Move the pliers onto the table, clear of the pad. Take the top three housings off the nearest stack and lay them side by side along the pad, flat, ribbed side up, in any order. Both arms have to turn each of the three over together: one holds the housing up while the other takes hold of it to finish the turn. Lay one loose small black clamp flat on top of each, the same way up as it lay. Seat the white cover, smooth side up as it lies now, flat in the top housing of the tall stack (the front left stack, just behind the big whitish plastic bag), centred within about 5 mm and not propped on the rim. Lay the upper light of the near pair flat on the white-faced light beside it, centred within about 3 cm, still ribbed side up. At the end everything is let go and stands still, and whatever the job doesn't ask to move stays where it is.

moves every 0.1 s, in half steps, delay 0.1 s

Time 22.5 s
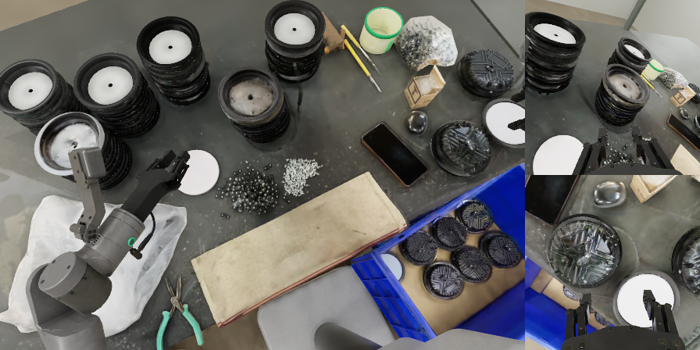C571 R633660339474596509533500594063e677591258 L462642312540529587584451478030e447648181

L499526572497502509500e512514579
L511528581495506513500e516506591
L523530589494508517500e521498601
L534528593491508520500e525486605
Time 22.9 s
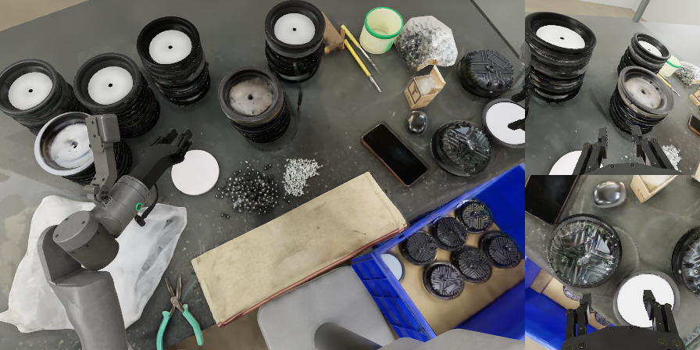C571 R633660339474596509533500594063e677591258 L461649327538536585588458478030e450650198

L545522591487510523500e529474606
L551514587488512527500e534462604
L551506581487510529500e539454597
L547502570486508531500e541448587
